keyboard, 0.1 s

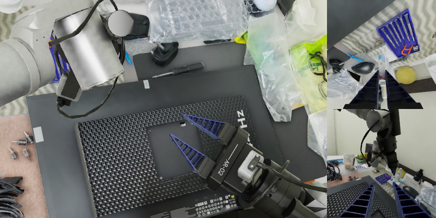R 268 663 195, -86 2 50, 48 -25 84, 40. L 106 766 390, 12 90 41, -97 1 25, 15. Camera 847, 32 90 31, 94 -33 0

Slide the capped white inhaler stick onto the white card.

L> f3 x15
